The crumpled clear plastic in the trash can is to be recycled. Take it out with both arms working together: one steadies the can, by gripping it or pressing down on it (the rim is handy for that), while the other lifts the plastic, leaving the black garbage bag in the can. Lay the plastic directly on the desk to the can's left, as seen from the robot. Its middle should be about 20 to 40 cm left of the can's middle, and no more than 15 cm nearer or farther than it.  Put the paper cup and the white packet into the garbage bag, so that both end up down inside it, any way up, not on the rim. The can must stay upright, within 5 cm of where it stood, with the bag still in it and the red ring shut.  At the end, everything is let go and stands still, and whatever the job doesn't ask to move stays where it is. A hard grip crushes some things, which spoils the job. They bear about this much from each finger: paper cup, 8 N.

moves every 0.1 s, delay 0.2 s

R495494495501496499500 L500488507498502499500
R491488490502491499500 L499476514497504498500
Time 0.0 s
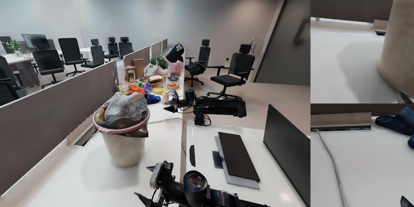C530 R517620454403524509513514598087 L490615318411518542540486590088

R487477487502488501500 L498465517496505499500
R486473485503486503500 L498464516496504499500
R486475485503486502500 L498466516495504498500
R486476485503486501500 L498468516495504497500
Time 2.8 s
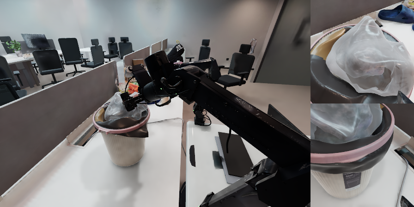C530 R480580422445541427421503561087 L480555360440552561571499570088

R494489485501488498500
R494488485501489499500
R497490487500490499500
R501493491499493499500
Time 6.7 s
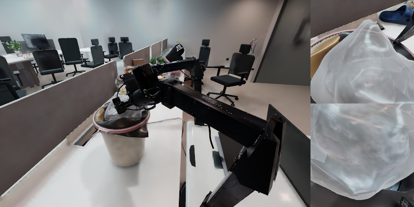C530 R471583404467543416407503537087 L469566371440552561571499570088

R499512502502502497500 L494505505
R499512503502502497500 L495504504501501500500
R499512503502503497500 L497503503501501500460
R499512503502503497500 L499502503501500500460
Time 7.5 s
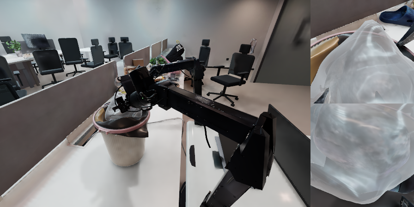C530 R471584404467542415407502537087 L466568373440551562572499570028

R499511503502503497500 L499500500500500500483
R499510503502502497500 L500500500500500500484
R499510503502502497500 L500500500500500500484
R499510503503502496500
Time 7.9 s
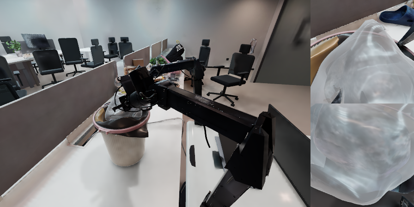C530 R471584404467541415407502537087 L466568373440551562572499570016

R499510503502502497500
R499510503502502497500
R499510503502502497500
R499510503503502497500
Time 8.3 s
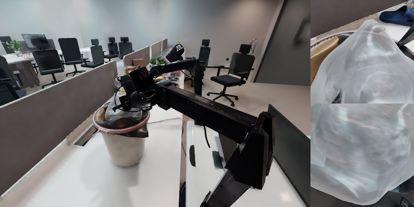C530 R471584404467541415407502537087 L466568373440551562572499570016

R499510503503502497500
R499510503503502497500
R499510503502502497500
R499510503502502496500
R499510503502502497500
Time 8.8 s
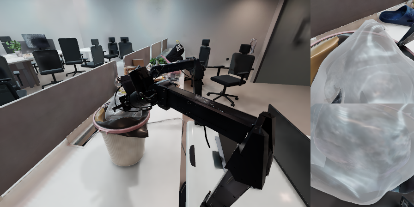C530 R471584404467541415407502537087 L466568373440551562572499570016

R499510503503502497500
R499510503503502497500
R499510503502502496500
R499512503502502497500 L500489500
R499514503502502497500 L500477500
R499514503503502497500 L501468499
R499514503503502496500 L502467499
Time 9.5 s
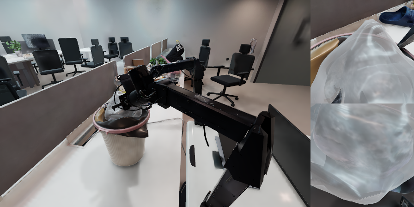C530 R471584404467540415407502537087 L466563373440550562572499570016

R499514503503502496500 L502477499
R499514503503502496500 L502477498
R499514503503502496500 L502473498
R499514503504502496500 L502475497
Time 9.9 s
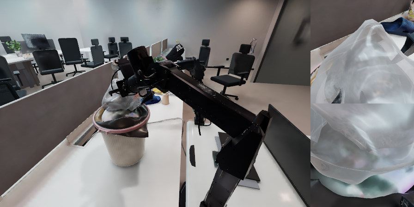C530 R471584404467540415407502537087 L465550374440550563572499570016

R499514503503502496500 L501479489498498499490
R499514503503503496500 L499479481498496498490
R499514503503503496500 L496485470498494498490
R499514503504503496500 L495495463498493498490
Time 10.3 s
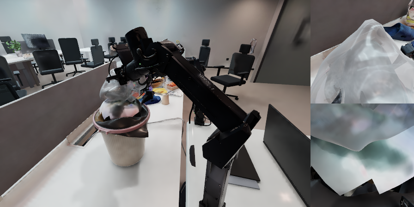C530 R471584404467540415407502537087 L465538371439549562571499570016

R499514503504502496500 L496501467498494498490
R499514503504502496500 L497500467499494499490
R499514503504502497500 L496501464500494500490
R499514503504503497500 L495502462500494499490
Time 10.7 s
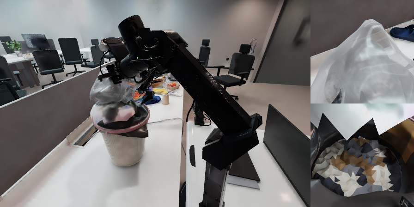C530 R471584404467540415407502537087 L463536358434550555564499577016

R498514503503503496500 L497499476500496500490
R498509503504502496500 L497499477500497500490
R499503503504502496500 L496502470499495500490
R499499503503502496500 L495502462499493500490
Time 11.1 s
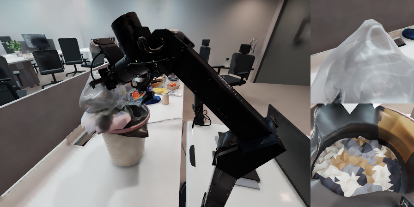C530 R471584404467541415407502537087 L461536347430550551558499581016

R499499503502502497500 L498500476500496500490
R501493505501503498500 L498504477500497500490
R502486507500503499500 L496509472500496499490
R503482508500504499500 L495507467500495500490
